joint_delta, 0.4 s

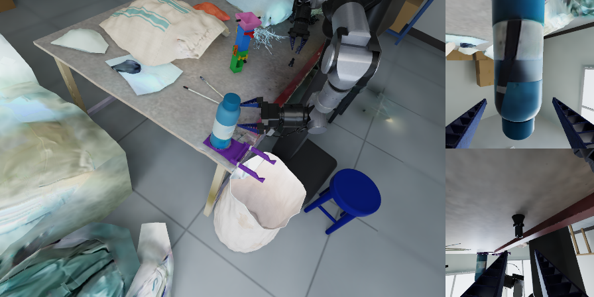R joints -37 -49 40 -66 -103 90 -29, 237 -194 85, -42 56 -72, -81 -59 2, 43. L joints 53 69 -40 -106 -82 85 105, 59 567 189, 74 60 -29, -63 78 -1, 101. Camera -246 1158 868, 29 -51 -81, -72 -67 17

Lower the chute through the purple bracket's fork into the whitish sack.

R500500500500500500500499 L512494492493487513503501
